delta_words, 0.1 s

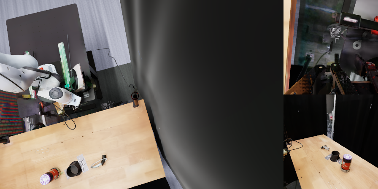R -493 1225 164, -4 100 -1, -45 -1 89, 33. Camera 1256, 0 98 18, 100 0 0

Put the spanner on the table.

R left 17 down 7 away 11 tipaway 0 close 5
